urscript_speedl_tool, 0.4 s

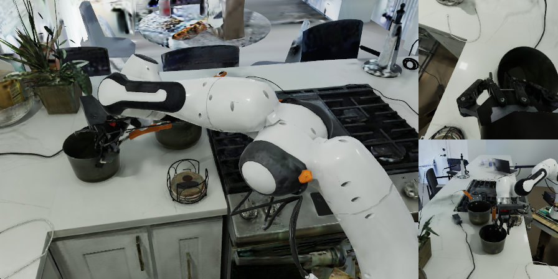R -333 665 775, -49 85 -17, -45 -9 89, 39. Camera 762, 0 61 80, 100 0 0

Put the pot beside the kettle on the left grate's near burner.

speedl(in_tool([0.001, 0.001, 0.000, 0.00, -0.01, 0.00]), a=5)
rq_move(255)
